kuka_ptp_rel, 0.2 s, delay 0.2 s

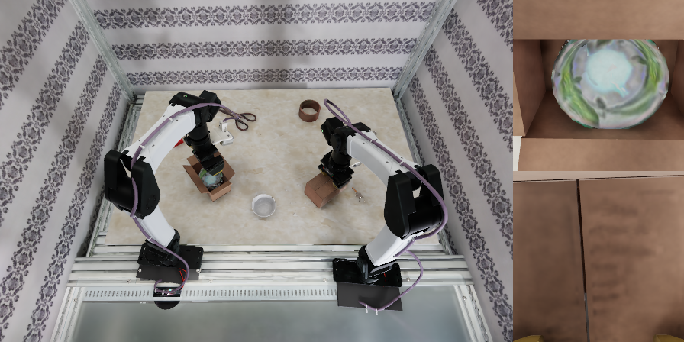R joints 21 95 69 -63 0 71, 274 -195 92, 3 -1 -100, -76 -65 -2, 39. L joints -16 95 85 -80 0 31, 277 215 160, -1 1 -100, -75 -66 0, 92. Camera -193 -7 925, 50 6 -87, 9 -100 -2

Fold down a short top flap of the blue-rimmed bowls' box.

R: PTP_REL {A1 -0.05, A2 0.01, A3 7.84, A4 -6.24, A5 0.67, A6 -0.07}
R: GRIP(52.4)
L: GRIP(93.0)
